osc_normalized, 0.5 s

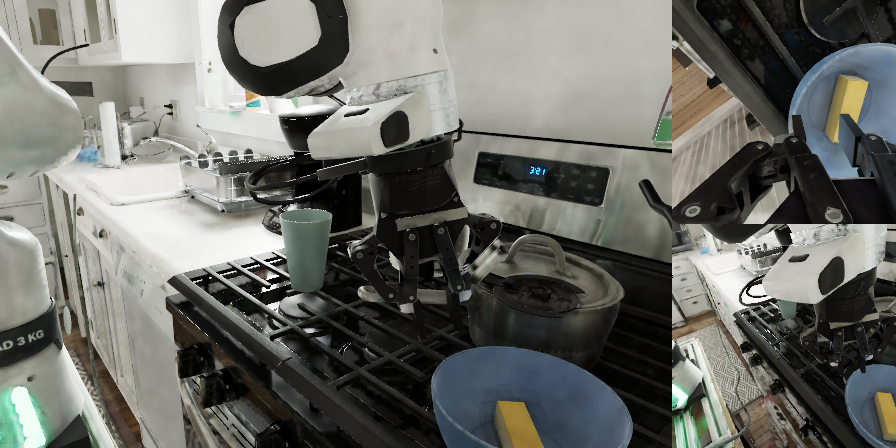R 319 -345 166, 14 -15 -98, 81 -55 20, 31. Camera -10 -605 379, 60 75 -28, 78 -63 0

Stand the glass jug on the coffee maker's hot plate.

[0.167, 0.151, 0.127, -0.128, -0.041, 0.550, 0.15]
